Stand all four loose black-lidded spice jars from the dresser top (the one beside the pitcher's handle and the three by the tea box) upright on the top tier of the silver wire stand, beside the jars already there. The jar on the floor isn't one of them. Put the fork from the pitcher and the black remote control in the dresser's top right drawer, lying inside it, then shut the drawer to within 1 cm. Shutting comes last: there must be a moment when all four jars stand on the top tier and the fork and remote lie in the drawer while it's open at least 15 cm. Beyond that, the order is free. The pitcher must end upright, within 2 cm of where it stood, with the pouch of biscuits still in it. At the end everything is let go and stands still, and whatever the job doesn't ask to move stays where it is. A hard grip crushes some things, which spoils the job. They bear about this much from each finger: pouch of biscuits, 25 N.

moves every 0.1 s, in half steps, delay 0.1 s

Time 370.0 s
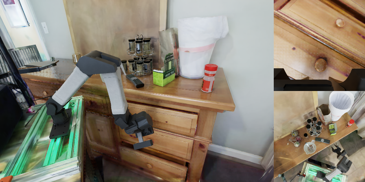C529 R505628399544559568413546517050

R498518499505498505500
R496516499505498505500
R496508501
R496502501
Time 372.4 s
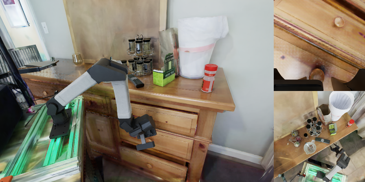C529 R507637406540558571411542516063

R514506505497504497500
R511504501498504499500
R509506502498504499500
R507504502
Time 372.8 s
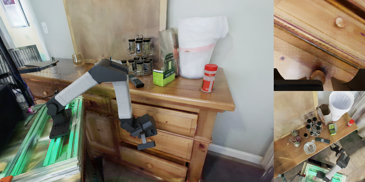C529 R508637406541558571411542517063

R507504502
R507504502
R504502501
hold
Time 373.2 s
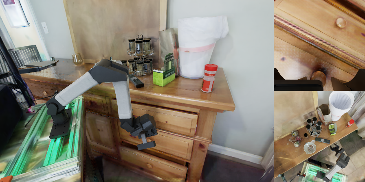C529 R509638406542558570411543517063

hold
hold
hold
hold
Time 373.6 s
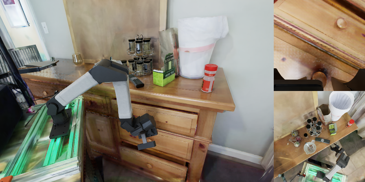C529 R509638406542558569412543518063

R498500500500500500460
R498500500500500500460
R498500500500500500460
R496500501500500500462
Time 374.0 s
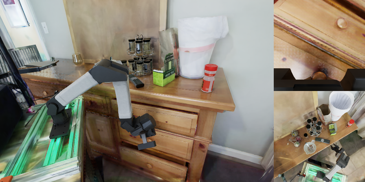C529 R509638406543558569412543518039

R496500501498500500462
R496502501498500500462
hold
hold
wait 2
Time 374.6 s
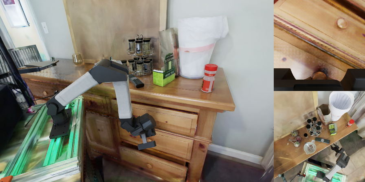C529 R509638406543558569412544518039

R490500484
R483500467
R471500441
R460500422500498502490
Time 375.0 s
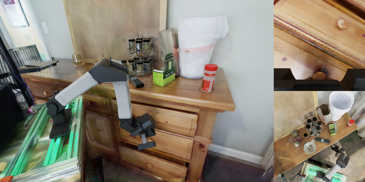C529 R509638405543558569412544518039

R462500431
R461500427
R461500425
R464500433
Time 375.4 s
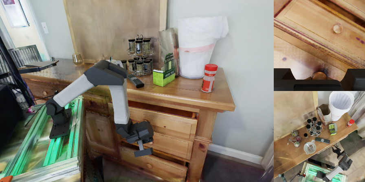C529 R504638395544557570412544519039

R458500424
R456500416
R461500427
R458500422
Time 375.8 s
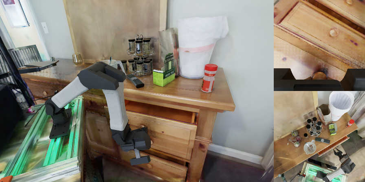C529 R500638385544557570412544519039

R457500420
R461500429
R459500426
R461498427
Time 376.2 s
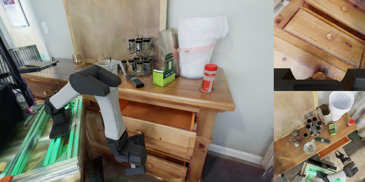C529 R495637373544557570412544519039

R462498431
R471498452
R476498461
R479500466
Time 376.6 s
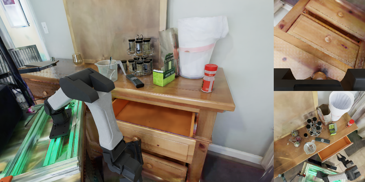C529 R491637365543558569412544518039

R480500468
R479500466
R482500469
R482500471
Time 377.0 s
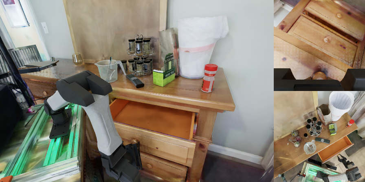C529 R489637362543558570412544518039

R483500473500498502490
R483500473
R483500473
R486500479
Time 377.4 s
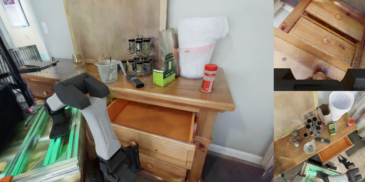C529 R488637359543558570412544518039

R488500485
R491500490
R492500492
R492500492
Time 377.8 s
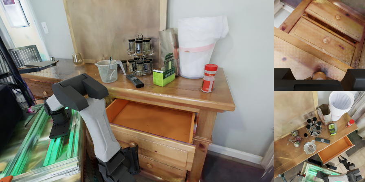C529 R488637358543558570412544517039

R492500492
R492500492
R492500494
R495500497
